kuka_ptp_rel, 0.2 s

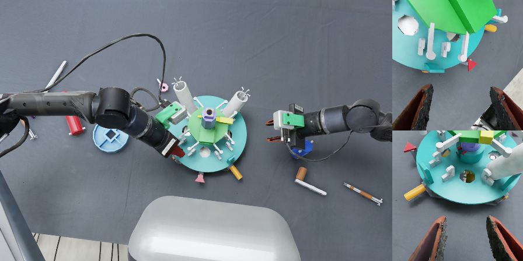R joints 25 130 -74 23 -46 -56, 417 -148 137, -5 73 -68, 100 8 1, 34. L joints -34 138 -54 1 61 -45, 342 97 174, -8 -47 -88, -57 -70 43, 51. Camera 159 23 1027, 26 3 -96, 10 -99 0

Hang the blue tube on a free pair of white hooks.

R: PTP_REL {A1 0.86, A2 -0.69, A3 0.86, A4 -2.65, A5 -2.52, A6 1.66}
R: GRIP(34.9)
L: PTP_REL {A1 -0.40, A2 -0.60, A3 -1.70, A4 -4.35, A5 -1.44, A6 2.40}
L: GRIP(52.0)
